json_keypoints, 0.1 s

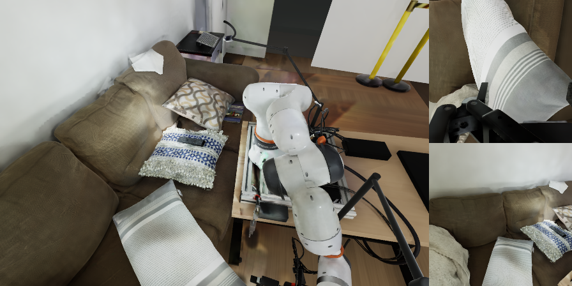R -3 516 150, 92 -18 -35, -35 5 -94, 88. Camera 107 732 1105, 13 -69 -71, -98 -18 0
{"arm": {"points": [-113.4, 537.6, 191.6, 15.6, 513.2, 200.1, -21.7, 518.5, 99.2]}}

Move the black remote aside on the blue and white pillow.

{"arm": {"points": [-89.5, 529.3, 281.2, 37.3, 507.9, 253.3, -26.0, 518.6, 166.5]}}
